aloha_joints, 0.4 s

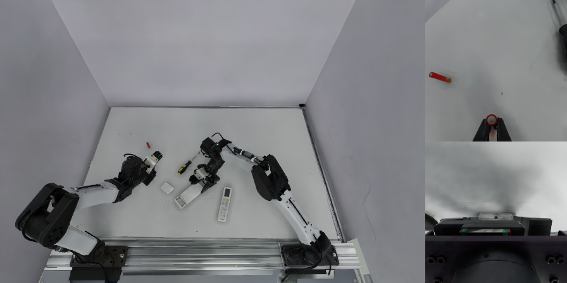R joints 43 151 124 -62 -49 -90, 281 33 15, -50 56 -66, -73 -68 -2, 54. L joints -26 90 33 19 -6 22, 360 242 65, 74 -25 -63, -56 -75 -36, 9. Camera -116 -25 964, 56 -1 -83, -1 -100 0
[-0.459, 1.579, 0.572, 0.331, -0.102, 0.392, 0.10, 0.745, 2.632, 2.161, -1.077, -0.847, -1.569, 0.56]

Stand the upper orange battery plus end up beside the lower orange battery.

[-0.320, 1.732, 0.572, 0.778, -0.035, 0.130, 0.02, 0.742, 2.623, 2.137, -1.049, -0.844, -1.558, 0.13]
